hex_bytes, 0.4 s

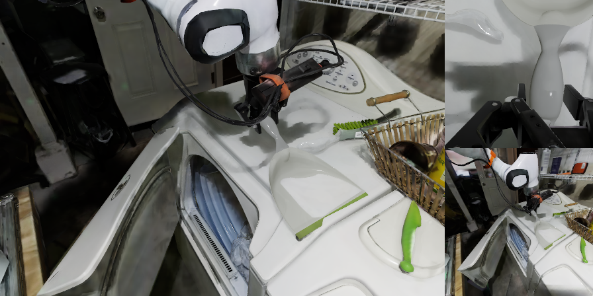R 97 362 566, 18 97 18, -85 24 -46, 44. Camera 450, -2 61 80, 100 3 0

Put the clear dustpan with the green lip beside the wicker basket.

7FD7FC8017F57F47F6291
